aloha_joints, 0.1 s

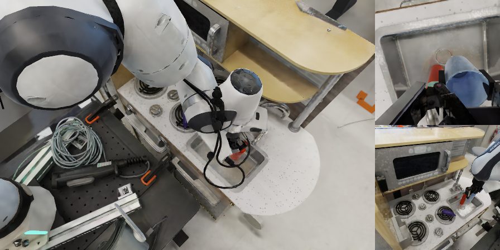R joints -10 44 -7 -116 12 158 -20, 545 -175 94, -3 2 -100, 11 99 2, 47. Camera 236 -338 899, 29 32 -90, 74 -68 0
[-0.180, 0.761, -0.119, -2.020, 0.218, 2.766, -0.356, 0.53]

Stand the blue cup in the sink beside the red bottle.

[-0.131, 0.790, -0.123, -2.044, 0.230, 2.842, -0.299, 0.09]
